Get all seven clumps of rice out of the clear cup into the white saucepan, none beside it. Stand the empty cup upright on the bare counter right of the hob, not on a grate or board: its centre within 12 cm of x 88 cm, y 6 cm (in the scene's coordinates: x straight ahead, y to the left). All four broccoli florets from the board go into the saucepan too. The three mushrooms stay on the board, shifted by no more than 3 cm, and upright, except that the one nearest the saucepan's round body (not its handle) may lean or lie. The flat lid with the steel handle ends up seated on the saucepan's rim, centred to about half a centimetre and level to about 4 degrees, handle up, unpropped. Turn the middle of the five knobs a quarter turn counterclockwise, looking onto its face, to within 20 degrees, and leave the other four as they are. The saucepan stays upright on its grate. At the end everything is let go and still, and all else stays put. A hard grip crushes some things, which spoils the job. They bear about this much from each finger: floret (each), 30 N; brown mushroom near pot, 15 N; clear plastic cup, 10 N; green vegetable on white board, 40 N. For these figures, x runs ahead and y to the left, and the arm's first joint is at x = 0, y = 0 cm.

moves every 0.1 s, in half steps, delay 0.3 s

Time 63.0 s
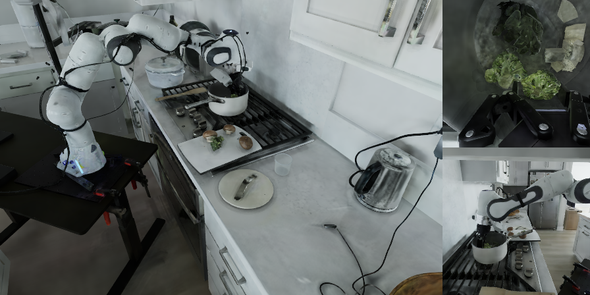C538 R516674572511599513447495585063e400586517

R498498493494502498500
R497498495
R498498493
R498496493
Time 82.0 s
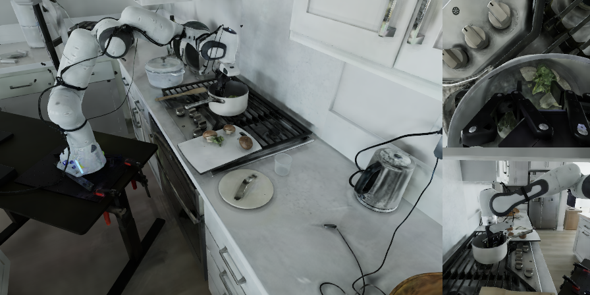C538 R492674566485599504523500597048e394580518

R512406497500500503506
R517374495500500503506
R520358490500500500505
R521354486
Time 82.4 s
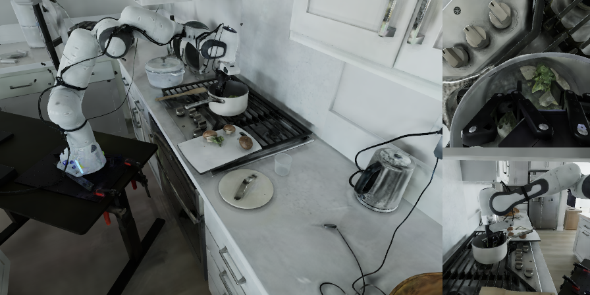C538 R493671566485599503523500597049e394580518

R515386461500504500500
R511420437500506497500
R505450425498508499500
R498472412498508499500
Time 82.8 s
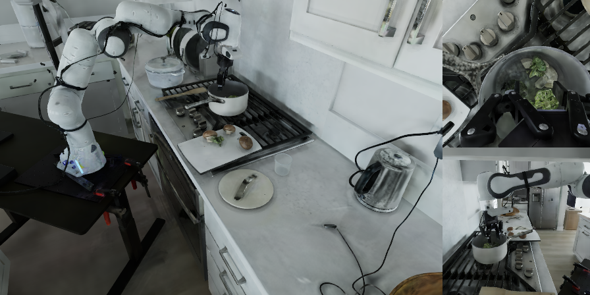C538 R495652564486599503523500597054e394579517

R489486407497506498500
R481494404498506496500
R480500403499504494500
R478504401499504494500
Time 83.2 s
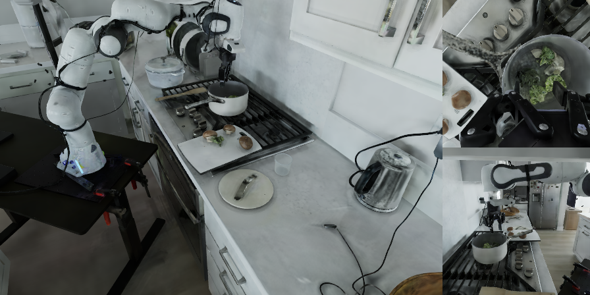C538 R498645554487599503529500596054e392577514

R478508401499504492500
R480512403499504492500
R480514403499504492500
R479516404499504492500
